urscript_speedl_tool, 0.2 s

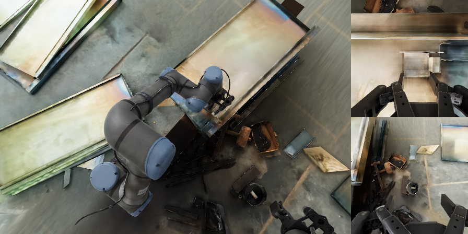R 376 907 -78, 31 89 35, 73 1 -68, 88. L 200 1270 399, 15 98 -14, -71 1 -70, 51. Camera 1511, 0 97 26, 100 0 0

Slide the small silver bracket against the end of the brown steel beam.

speedl(in_tool([0.000, 0.000, 0.000, 0.00, 0.00, 0.00]), a=5) # right
rq_move(0) # right
speedl(in_tool([0.019, 0.001, 0.007, 0.00, 0.00, 0.00]), a=5) # left
rq_move(224) # left
